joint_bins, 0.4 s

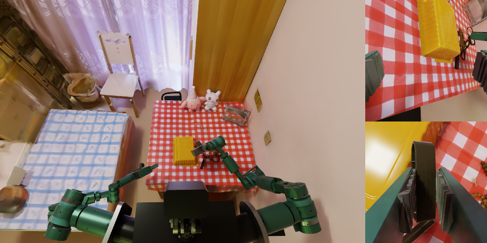R joints -67 91 72 -79 1 77 5, 503 -115 110, 39 15 -91, 46 -88 5, 18. L joints 82 54 -29 -101 25 28 -120, 359 208 148, 57 -62 -54, -6 -69 72, 79. Camera -95 8 1383, 55 -1 -83, -2 -100 0

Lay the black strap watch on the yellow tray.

170 157 126 202 133 100 98 42 128 128 128 128 128 128 128 255
